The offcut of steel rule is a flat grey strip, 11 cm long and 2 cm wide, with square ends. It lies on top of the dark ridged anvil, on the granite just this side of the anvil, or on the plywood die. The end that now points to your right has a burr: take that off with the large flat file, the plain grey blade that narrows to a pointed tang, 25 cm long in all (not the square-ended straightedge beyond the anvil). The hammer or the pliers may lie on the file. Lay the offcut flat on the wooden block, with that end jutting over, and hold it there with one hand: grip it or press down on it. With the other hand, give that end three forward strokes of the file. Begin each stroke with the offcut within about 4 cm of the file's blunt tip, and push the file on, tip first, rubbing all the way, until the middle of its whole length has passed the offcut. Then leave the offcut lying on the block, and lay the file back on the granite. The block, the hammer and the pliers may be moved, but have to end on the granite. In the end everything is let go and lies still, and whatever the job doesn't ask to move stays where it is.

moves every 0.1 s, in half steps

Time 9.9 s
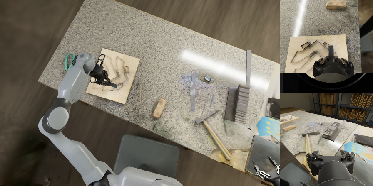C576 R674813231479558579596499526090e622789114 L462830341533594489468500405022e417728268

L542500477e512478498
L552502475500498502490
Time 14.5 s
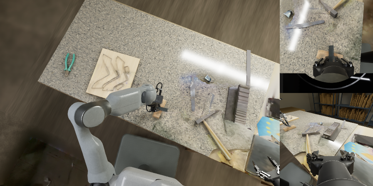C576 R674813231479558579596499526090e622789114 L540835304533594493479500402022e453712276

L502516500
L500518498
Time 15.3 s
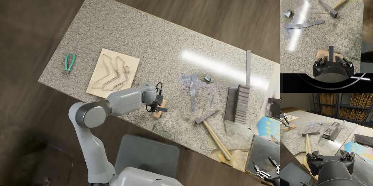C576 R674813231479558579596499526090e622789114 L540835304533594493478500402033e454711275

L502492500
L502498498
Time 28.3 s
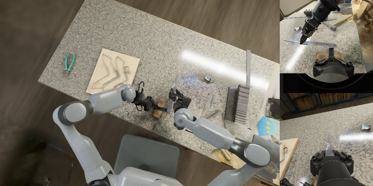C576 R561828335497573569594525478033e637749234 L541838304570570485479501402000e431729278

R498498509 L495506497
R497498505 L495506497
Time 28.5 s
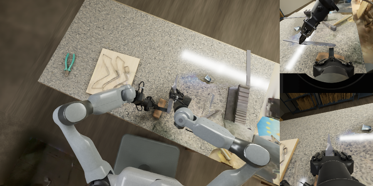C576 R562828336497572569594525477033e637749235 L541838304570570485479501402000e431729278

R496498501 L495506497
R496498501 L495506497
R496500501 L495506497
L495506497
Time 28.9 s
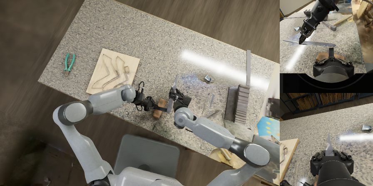C576 R561828336497572569594525478033e637749235 L541838304570570485479501402000e431729278

L495506497
L495506497
L495506497
L495506497
L495506497
L495506497
L495506497
L495506497
R500508500504498499490 L495506497
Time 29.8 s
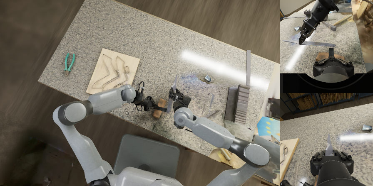C576 R561827336496572569594526478033e637749235 L541838304570570485479501402000e431729278

R498516500506496499490 L495506497
R495530487 L495506497
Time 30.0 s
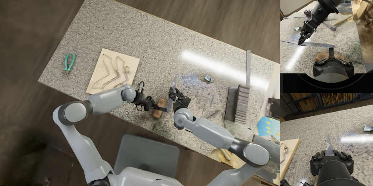C576 R560829336496570571595526480033e637750235 L541838304570570485479501402000e431729278

R494534481 L495506497
R489528468 L495506497
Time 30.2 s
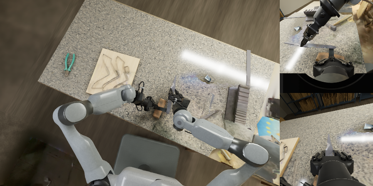C576 R560831335496570571594526480033e637751235 L541838304570570485479501402000e431729278

R488522455 L495506497
R486520446 L495506497
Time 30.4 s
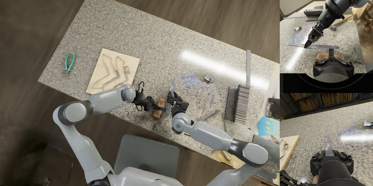C576 R558833330496570571595526480033e637752235 L541838304570570485479501402000e431729278

R489516447 L495506497
R488516445 L495506497
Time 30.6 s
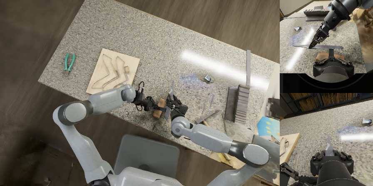C576 R557834326496570571595526480033e638752234 L541838304570570485479501402000e431729278

R488514445 L495506497
R488514445 L495506497
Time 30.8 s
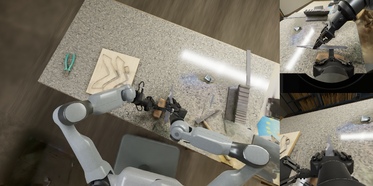C576 R556834321496570571595526480033e638752233 L541838304570570485479501402000e431729278

R488512445 L495506497
R488512445 L495506497
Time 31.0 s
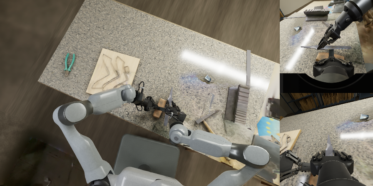C576 R555835316496570571595526480033e639753233 L541838304570570485479501402000e431729278

R488510445 L495506497
R489510449 L495506497
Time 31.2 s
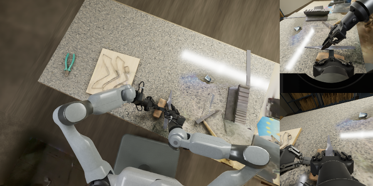C576 R554835311496570571595526480033e639753233 L541838304570570485479501402000e431729278

R490508453 L495506497
R494508460 L495506497
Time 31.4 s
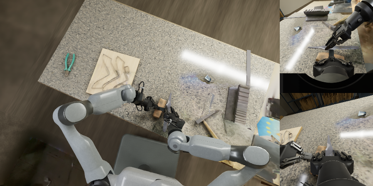C576 R553836308496570571595526480033e639753233 L541838304570570485479501402000e431729278

R494508464 L495506497
R505494505502502500490e497488503 L495506497
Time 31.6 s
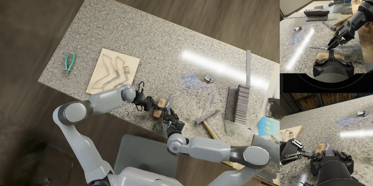C576 R552836306496570571594526480033e639752233 L541838304570570485479501402000e431729278

R513480540506502499490e497482503 L495506497
R517470562507504496490 L495506497
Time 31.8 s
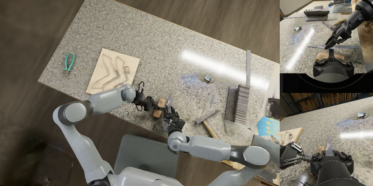C576 R554834310497569573594526480033e638751233 L541838304570570485479501402000e431729278

R518476566508504498490 L495506497
R517480572510502498490 L495506497
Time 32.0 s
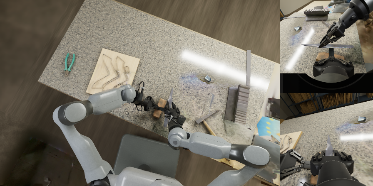C576 R555832315498567574594526479033e638750234 L541838304570570485479501402000e431729278

R522486573510502498490 L495506497
R515492550506502499490 L495506497
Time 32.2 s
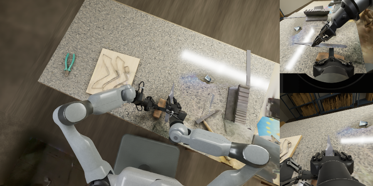C576 R557830322498564576594526480033e637750234 L541838304570570485479501402000e431729278

R515496550504502499490 L495506497
R515496560 L495506497
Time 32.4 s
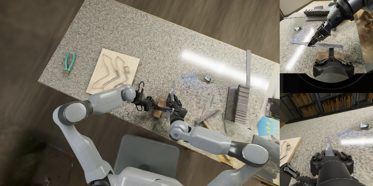C576 R558830327499564577594526480033e637750235 L541838304570570485479501402000e431729278

R522494573504502499490 L495506497
R516496546 L495506497
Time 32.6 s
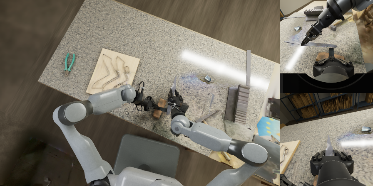C576 R561829335500562578594526480033e636750236 L541838304570570485479501402000e431729278

R502514508 L495506497
R490530484 L495506497
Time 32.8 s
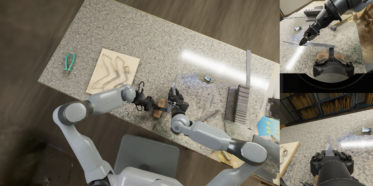C576 R561829336500562579594526479033e636751236 L541838304570570485479501402000e431729278

R487530466 L495506497
R486524454 L495506497
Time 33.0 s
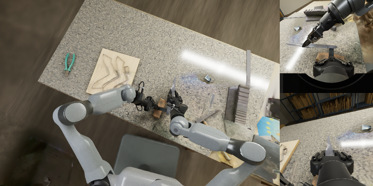C576 R560832334500562579594526479033e636752236 L541838304570570485479501402000e431729278

R483518446 L495506497
R486518446 L495506497
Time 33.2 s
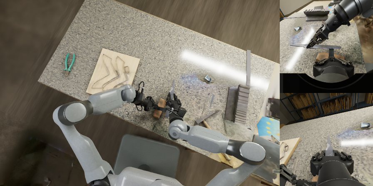C576 R558833329500562579594526480033e636752236 L541838304570570485479501402000e431729278

R486516446 L495506497
R489516447 L495506497
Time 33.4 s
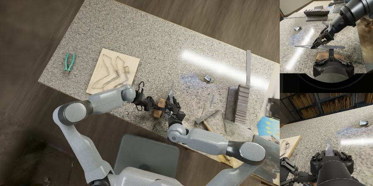C576 R557834323500562579594526480033e636753236 L541838304570570485479501402000e431729278

R486514446 L495506497
R488512445 L495506497
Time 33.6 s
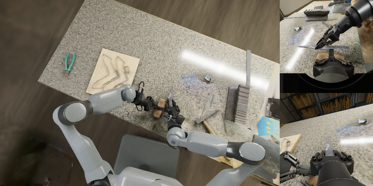C576 R556835319500561579594526480033e636753236 L541838304570570485479501402000e431729278

R486512446 L495506497
R486510446 L495506497
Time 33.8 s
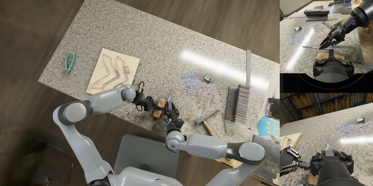C576 R555835314500561579594526479033e636753236 L541838304570570485479501402000e431729278

R487510448 L495506497
R488510452e500522502 L495506497
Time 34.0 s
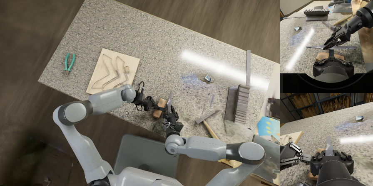C576 R554835310500561579594526480033e636754237 L541838304570570485479501402000e431729278

R489508459e502526500 L495506497
R490508463 L495506497
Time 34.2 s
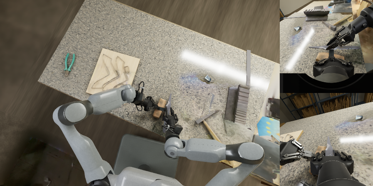C576 R553836306500561579594526480033e636755237 L541838304570570485479501402000e431729278

R495484477 L495506497
R498460488 L495506497
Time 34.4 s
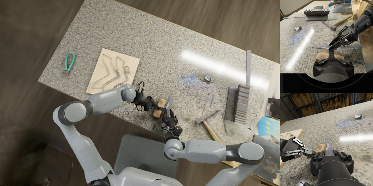C576 R552836304500563578594526479033e636755237 L541838304570570485479501402000e431729278

R500462500 L495506497
R501480504 L495506497
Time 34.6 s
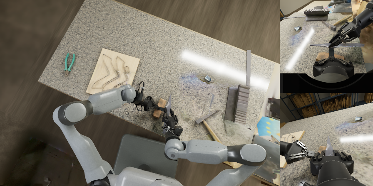C576 R552831304499562578594526480033e637753236 L541838304570570485479501402000e431729278

L495506497
L495506497
L495506497
L495506497
L495506497
L495506497
L495506497
L495506497
L495506497
L495506497
L495506497
R517502505498500492490 L495498497
